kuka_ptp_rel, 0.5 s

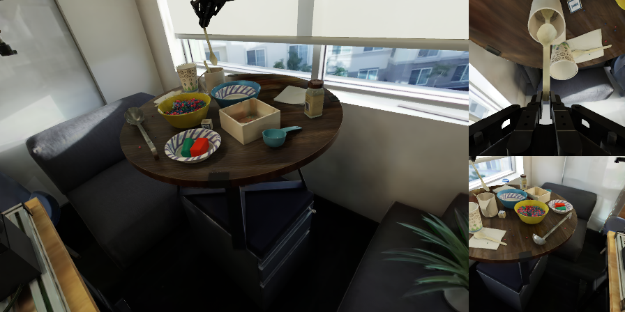R joints -191 -46 48 -88 -51 84, 815 133 269, 7 62 -78, -99 12 1, 10. Camera 220 -591 361, 53 60 -60, 68 -72 -11

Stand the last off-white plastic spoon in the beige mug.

PTP_REL {A1 0.01, A2 1.68, A3 7.77, A4 -9.45, A5 0.00, A6 0.01}
GRIP(0.2)
